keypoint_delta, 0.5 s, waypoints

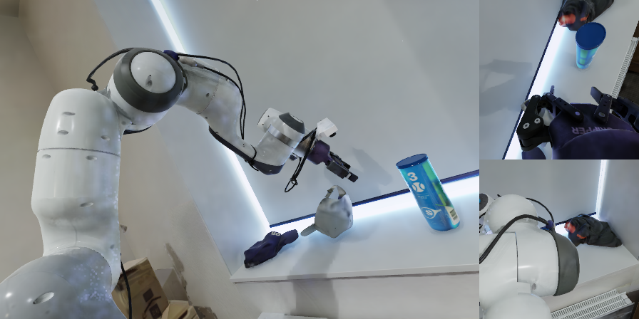R 318 182 774, 52 85 6, -33 26 -91, 87. Camera 410, 2 -3 100, 89 45 0

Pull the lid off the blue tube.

R568481465451536492477500488
